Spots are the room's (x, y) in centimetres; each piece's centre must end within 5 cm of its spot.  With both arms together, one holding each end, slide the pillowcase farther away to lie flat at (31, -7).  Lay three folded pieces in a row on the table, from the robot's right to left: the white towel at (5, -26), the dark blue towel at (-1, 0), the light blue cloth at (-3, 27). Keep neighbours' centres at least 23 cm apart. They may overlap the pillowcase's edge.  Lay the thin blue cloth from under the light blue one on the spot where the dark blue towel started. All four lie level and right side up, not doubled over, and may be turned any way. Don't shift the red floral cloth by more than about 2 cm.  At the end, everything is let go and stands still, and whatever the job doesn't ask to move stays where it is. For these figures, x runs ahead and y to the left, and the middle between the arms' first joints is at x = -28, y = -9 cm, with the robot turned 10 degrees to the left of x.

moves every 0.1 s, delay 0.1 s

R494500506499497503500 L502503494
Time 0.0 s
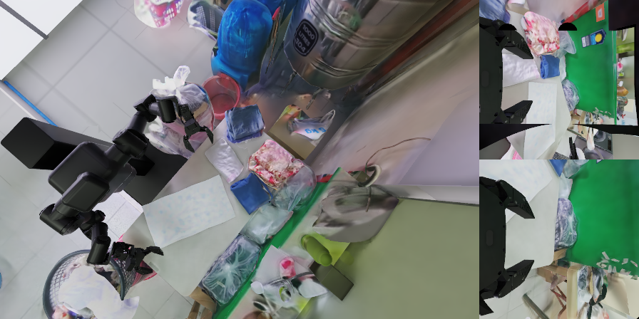C584 R389817128570556455446501416108e286813193 L457786291538556426410503457108e368794354

R487500513498493505500 L504505488501500501500
R472500526496486511500 L506509477503500502500
R460502536495480517500 L508511470504500502500
R454500539493478518500e440455438 L509514462504501503500
R445501541492475521500e435437430 L511516458504501503500
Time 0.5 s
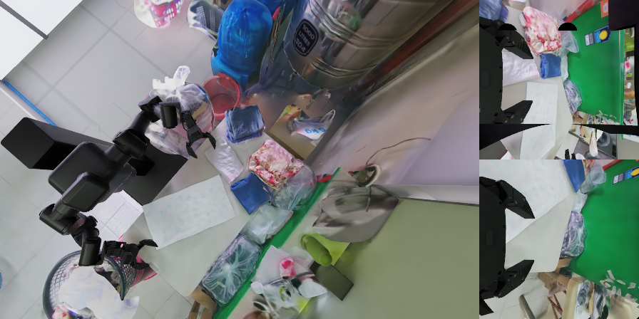C584 R380818140569565468465491407108e274807183 L461790282537560430411502455108e377794353

R443503543493477523500e448432434 L511518454504502503500
R446504540493481523500e466431441 L510518452504502504500
R455508535497489520500e477426446 L510520453505502505500
R463511529500496518500e487426452 L511521454505502504500e547489487
R472516521502505516486 L512524456506502504494
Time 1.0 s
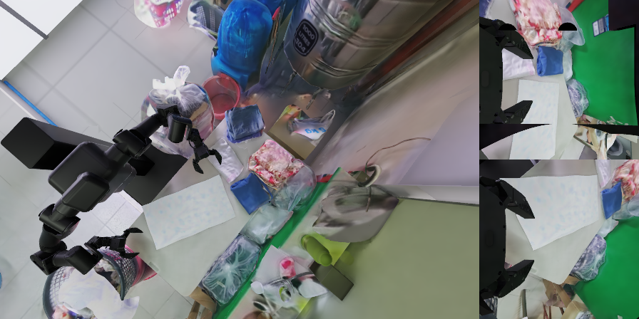C584 R361819159555581480495479402108e256781158 L467799263534568435411502455108e397795346

R481516515503511513486 L516525461507501505494
R488518509505519511478 L514528462508502505485
R494518506506525508484 L514530464508502505487
R499519506507527507480 L512532463508502506477
R500520507507528507486e525502490 L513532464509502506482
